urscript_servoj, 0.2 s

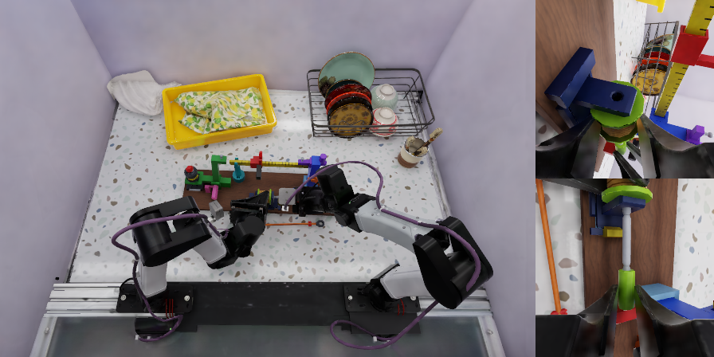R joints 33 79 34 0 -18 -58, 275 -93 65, 39 63 -67, 88 -4 48, 16. L joints -62 109 26 55 -50 -114, 279 13 55, 94 -14 -30, 30 0 95, 37. Camera -159 8 966, 49 -1 -87, 0 -100 1
servoj([0.5783, 1.3709, 0.5914, 0.0053, -0.3218, -1.0055]) # right
rq_move(208) # right
servoj([-1.0814, 1.8939, 0.4579, 0.9602, -0.8761, -1.9820]) # left
rq_move(146) # left

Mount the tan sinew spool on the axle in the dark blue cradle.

servoj([0.5917, 1.4056, 0.6020, 0.0420, -0.3440, -0.9997]) # right
rq_move(253) # right
servoj([-1.0834, 1.9011, 0.4531, 0.9782, -0.8754, -1.9861]) # left
rq_move(190) # left
